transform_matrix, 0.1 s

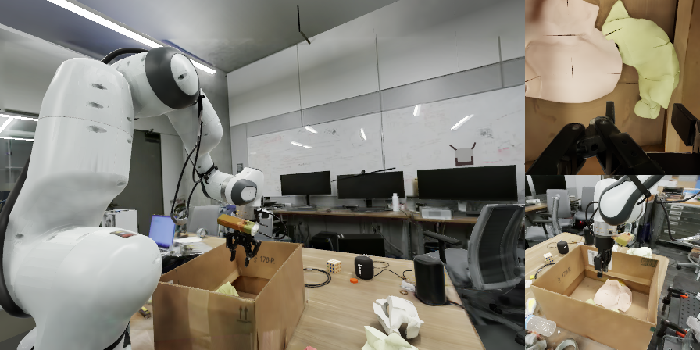R 516 159 245, -5 21 -98, -22 95 22, 55. Camera -91 -386 538, 82 57 3, 57 -82 -6
matrix: -0.973 -0.225 -0.053 0.516 -0.231 0.950 0.209 0.159 0.004 0.215 -0.977 0.245; gripper: 0.055

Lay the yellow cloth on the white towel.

matrix: -0.977 -0.207 -0.050 0.532 -0.213 0.951 0.223 0.192 0.002 0.229 -0.973 0.210
